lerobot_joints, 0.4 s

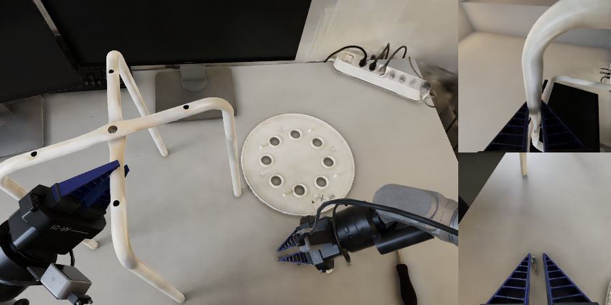R joints -60 -65 90 -90 33 -40 -21, 284 -106 35, -15 78 -61, 98 19 0, 20. L joints 16 81 -3 -126 33 -47 136, 340 164 437, 44 -83 35, 4 -36 -93, 18. Camera 151 28 838, 46 -3 -89, -7 -100 0
{"right_j1.pos": -59.6, "right_j2.pos": -65.4, "right_j3.pos": 89.6, "right_j4.pos": -89.9, "right_j5.pos": 32.8, "right_j6.pos": -39.8, "right_j7.pos": -21.1, "right_grip.pos": 20, "left_j1.pos": 15.6, "left_j2.pos": 81.4, "left_j3.pos": -3.3, "left_j4.pos": -125.6, "left_j5.pos": 32.6, "left_j6.pos": -47.3, "left_j7.pos": 135.9, "left_grip.pos": 17}

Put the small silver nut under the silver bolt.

{"right_j1.pos": -59.1, "right_j2.pos": -64.8, "right_j3.pos": 89.6, "right_j4.pos": -88.9, "right_j5.pos": 33.4, "right_j6.pos": -40.3, "right_j7.pos": -21.1, "right_grip.pos": 20, "left_j1.pos": 15.6, "left_j2.pos": 81.4, "left_j3.pos": -3.4, "left_j4.pos": -125.6, "left_j5.pos": 32.6, "left_j6.pos": -47.3, "left_j7.pos": 135.9, "left_grip.pos": 0}
